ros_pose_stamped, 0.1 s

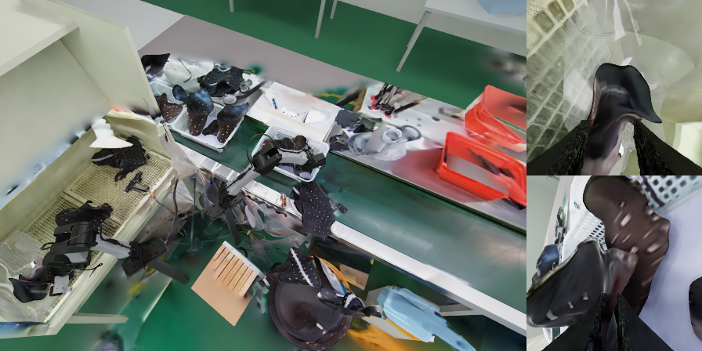R 1 -724 112, 79 -30 -53, -59 -15 -80, 12. L 142 608 106, 13 87 -47, 10 46 88, 45. Camera -562 -57 1315, 40 -31 -86, -61 -80 0
right_pose: {position: {x: 0.0010, y: -0.7238, z: 0.1120}, orientation: {x: -0.617, y: 0.620, z: -0.442, w: 0.201}}
right_gripper: {position: 0.0118}
left_pose: {position: {x: 0.1421, y: 0.6080, z: 0.1063}, orientation: {x: 0.077, y: 0.854, z: 0.513, w: 0.032}}
left_gripper: {position: 0.0455}

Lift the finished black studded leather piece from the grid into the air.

right_pose: {position: {x: -0.0024, y: -0.7250, z: 0.1614}, orientation: {x: -0.613, y: 0.615, z: -0.469, w: 0.161}}
right_gripper: {position: 0.0000}
left_pose: {position: {x: 0.1538, y: 0.5756, z: 0.1386}, orientation: {x: 0.103, y: 0.859, z: 0.501, w: 0.024}}
left_gripper: {position: 0.0864}
